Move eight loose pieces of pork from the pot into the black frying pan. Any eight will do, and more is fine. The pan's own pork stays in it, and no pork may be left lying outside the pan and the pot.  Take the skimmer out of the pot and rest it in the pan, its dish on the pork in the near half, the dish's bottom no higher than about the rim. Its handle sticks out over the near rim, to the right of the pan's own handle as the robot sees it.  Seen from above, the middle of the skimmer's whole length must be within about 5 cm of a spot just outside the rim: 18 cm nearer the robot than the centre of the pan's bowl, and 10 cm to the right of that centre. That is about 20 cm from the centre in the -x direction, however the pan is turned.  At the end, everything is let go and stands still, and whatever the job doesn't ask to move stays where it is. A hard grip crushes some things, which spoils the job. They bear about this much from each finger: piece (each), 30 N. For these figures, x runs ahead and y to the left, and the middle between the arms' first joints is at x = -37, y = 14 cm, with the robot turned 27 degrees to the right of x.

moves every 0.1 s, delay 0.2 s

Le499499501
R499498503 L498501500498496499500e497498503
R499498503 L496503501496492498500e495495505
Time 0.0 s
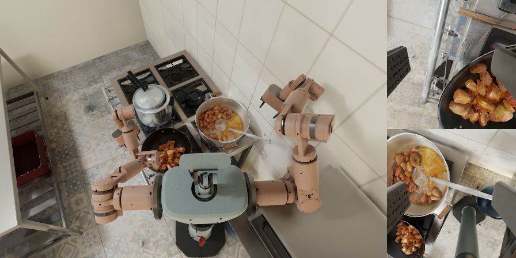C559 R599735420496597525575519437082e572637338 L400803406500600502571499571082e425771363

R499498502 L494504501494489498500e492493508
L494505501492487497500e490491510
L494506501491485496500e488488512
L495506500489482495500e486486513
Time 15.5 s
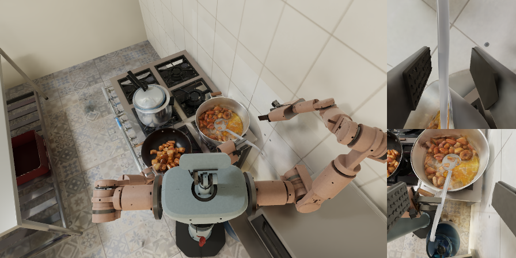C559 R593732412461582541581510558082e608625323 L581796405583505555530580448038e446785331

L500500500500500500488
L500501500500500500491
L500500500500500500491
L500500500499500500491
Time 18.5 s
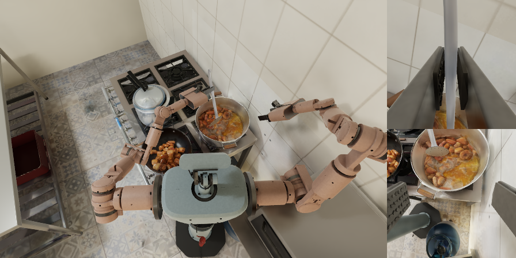C559 R593732412461582541581510558082e608625323 L521740471578508562559459430010e428767365

L448524538486492487491
L454525530488493489491
L468518520493495493491
L480512511496496496491
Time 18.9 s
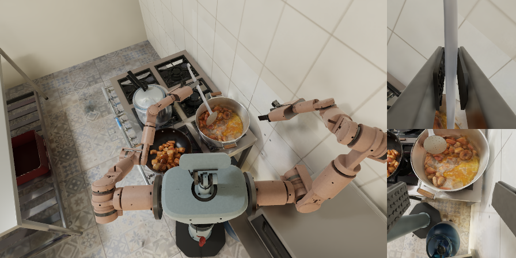C559 R593732412461582541581510558082e608625323 L499749487572507569556436448010e426769365

L491505505498498498491e507501498
L498501502e507500499
hold
hold
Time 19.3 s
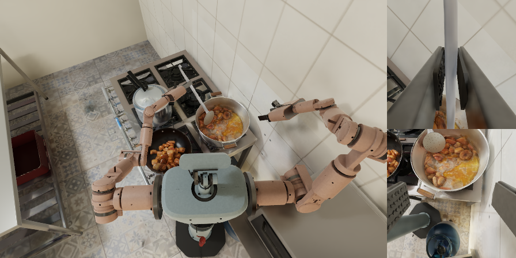C559 R593732412461582541581510558082e608625323 L493753490570507572555432453010e426770364

hold
hold
L503497505501502502491
L507496511501504504491
L506500510500503503491
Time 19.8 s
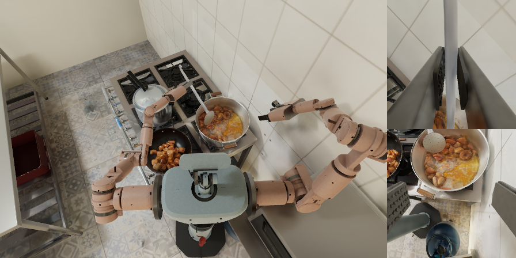C559 R593732412461582541581510558082e608625323 L494753490570507571556433451010e426768365

L503504506
L501512503
L501517501
L500516500
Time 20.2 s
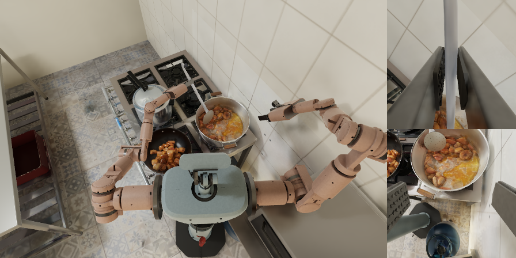C559 R593732412461582541581510558082e608625323 L496755493572509569556435450010e427764368

L501512499
L503509497
L506508494
L510506489
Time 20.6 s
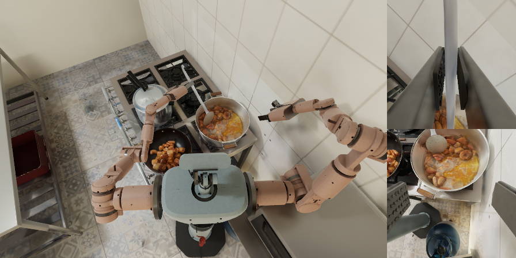C559 R593732412461582541581510558082e608625323 L496758493572509569555433450010e428765368

L514503485
L518502481
L519504479e501514486
L516503481501499501491e501513487
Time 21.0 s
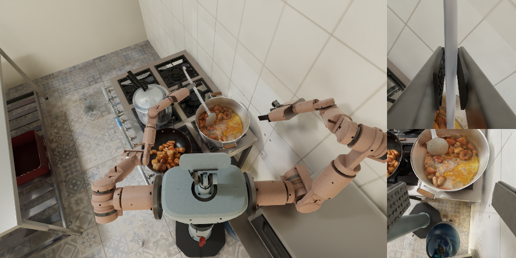C559 R593732412461582541581510558082e608625323 L500758489571507570556434450010e430769363

L513502485
L507503492
L503502497
L500494500
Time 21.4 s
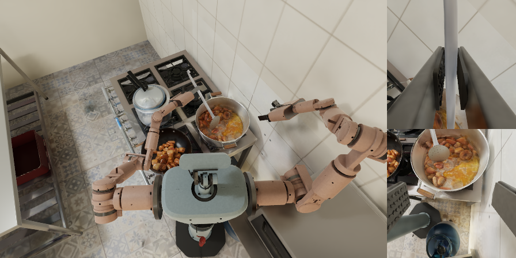C559 R593732412461582541581510558082e608625323 L506759483570507571556434450010e431773359

L499486500
L497479503
L495475505e508490507
L490482511501499501491e510490507
